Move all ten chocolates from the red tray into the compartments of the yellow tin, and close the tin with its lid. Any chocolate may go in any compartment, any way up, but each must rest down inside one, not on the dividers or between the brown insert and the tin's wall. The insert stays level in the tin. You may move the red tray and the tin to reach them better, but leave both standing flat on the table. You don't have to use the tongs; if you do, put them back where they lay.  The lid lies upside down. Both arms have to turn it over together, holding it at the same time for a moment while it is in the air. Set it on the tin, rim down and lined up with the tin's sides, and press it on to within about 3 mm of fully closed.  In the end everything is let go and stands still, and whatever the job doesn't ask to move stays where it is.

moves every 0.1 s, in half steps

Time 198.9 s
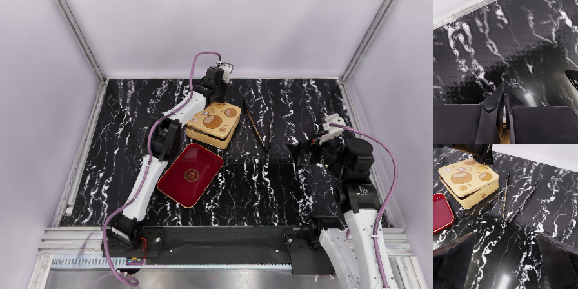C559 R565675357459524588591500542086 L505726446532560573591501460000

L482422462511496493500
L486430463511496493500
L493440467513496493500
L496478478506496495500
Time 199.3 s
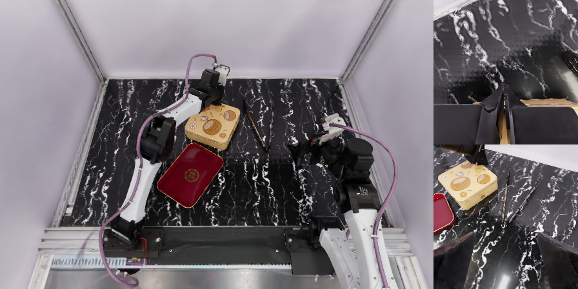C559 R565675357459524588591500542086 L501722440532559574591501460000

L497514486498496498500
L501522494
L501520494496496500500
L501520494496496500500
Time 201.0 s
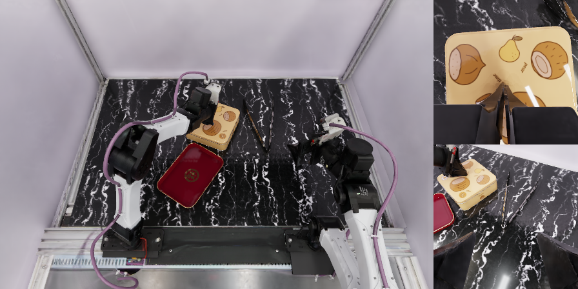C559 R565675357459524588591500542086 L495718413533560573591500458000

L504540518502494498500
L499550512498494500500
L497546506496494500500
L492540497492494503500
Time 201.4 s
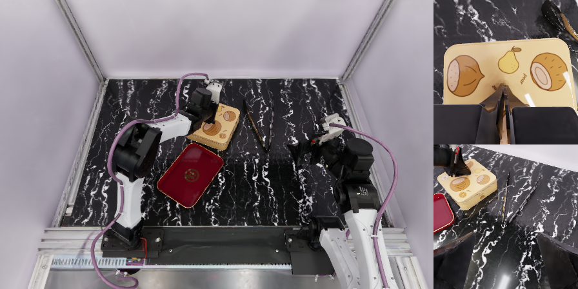C559 R565675357459524588591500542086 L496718416535555576591500458000

L489540491490494505500
L489540487488494505500
L489496489496494502500
L489452491506494497500
L484418482513494493507
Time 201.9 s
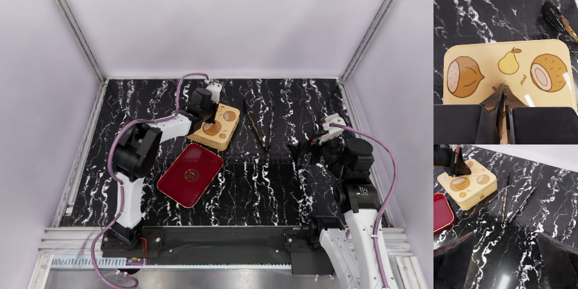C559 R565675357459524588591500542086 L496718416535555576591499458000

L481388472523494490507
L475388452529494487524
L476400442535494484520
L480424438535496484514
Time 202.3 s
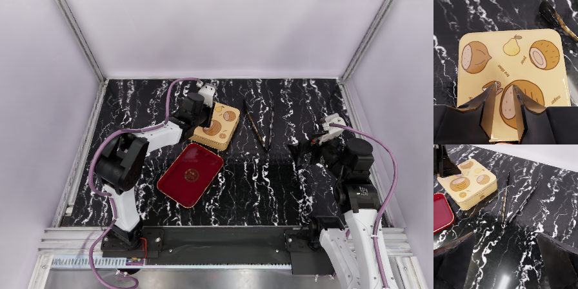C559 R565675357459524588591500542086 L491711406535549580591500460023

L483444435535496484520
L484448437534496482520
L482446440536496482514
L482438442538496480521
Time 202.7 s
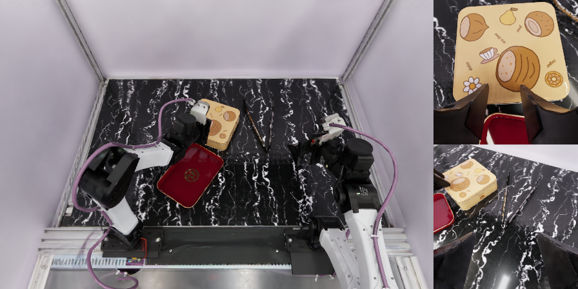C559 R565675357459524588591500542086 L486713393537542583591501459046

L482434442540494480520
L482438444538494480514
L482440446536494480517
L483442453534494480517
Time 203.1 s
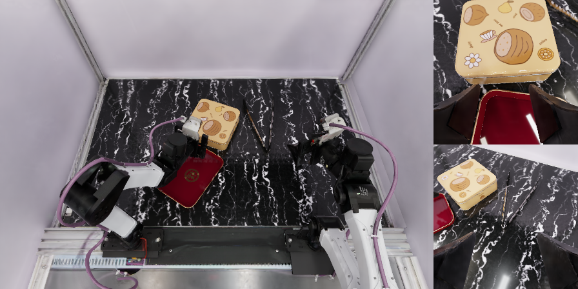C559 R565675357459524588591500542086 L482713381538531587591501459073

L486444461530494483512
L489446469527496485500
L492448477525496485508
L492452483523496488508
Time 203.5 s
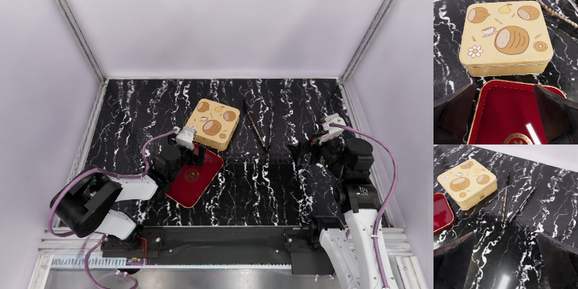C559 R565675357459524588591500542086 L480711374539523589591500460083

L494458484519496488506
L497462488517496490500
L497462494515496490500
L500468500511496493500
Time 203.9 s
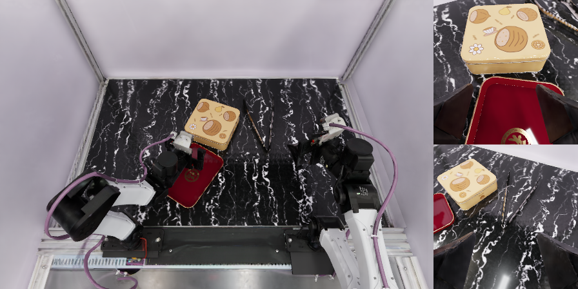C559 R565675357459524588591500542086 L479711372539519590592500460086

L500476502510496495500
L500484504506496497500
L502486504506498497500
L502486504506498497500
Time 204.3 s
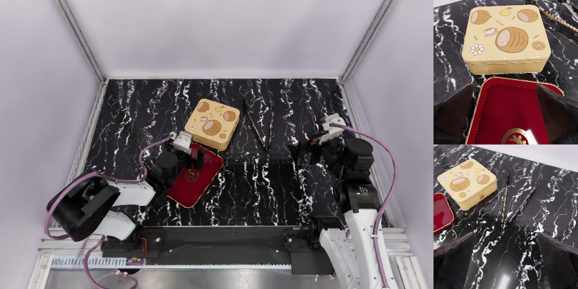C559 R565675357459524588591500542086 L479710372539519590592500460086

L502486504506498497500
L502484504506498497500
L502484502506498497500
L502484502506498497500
L500486502506498497500
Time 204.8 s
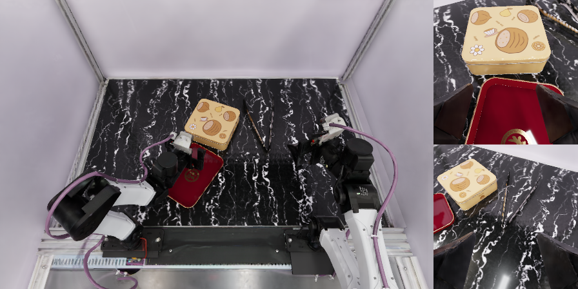C559 R565675357459524588591500542086 L479710372539518590592500461086

L500488502
L500490502
L500494500
hold
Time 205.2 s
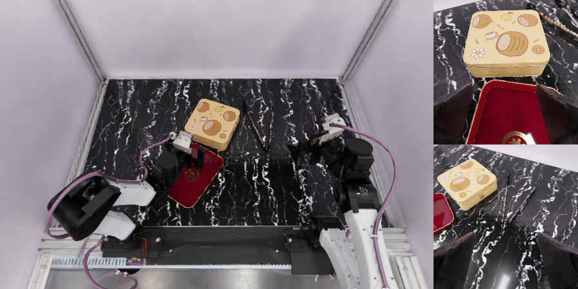C559 R565675357459524588591500542086 L479709372538516591592500461086

hold
hold
hold
hold
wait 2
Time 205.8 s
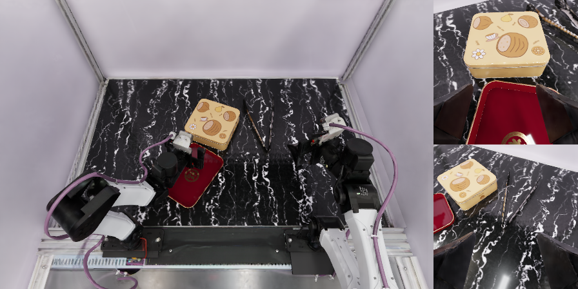C559 R565675357459524588591500542086 L479708372538515591592500461086

hold
hold
hold
hold
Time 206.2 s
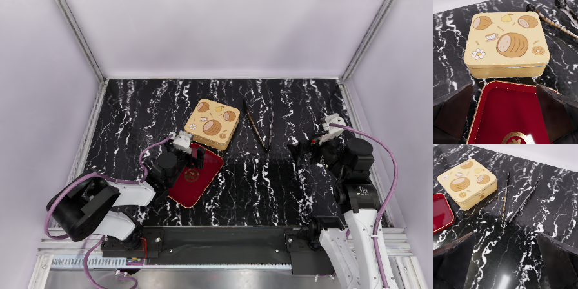C559 R565675357459524588591500542086 L479708372538515591592500461086

hold
hold
hold
hold
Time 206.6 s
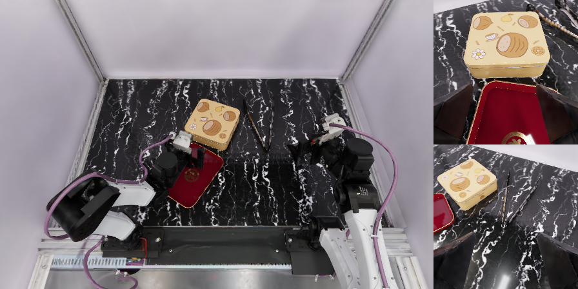C559 R565675357459524588591500542086 L479708372538515591592500461086

done
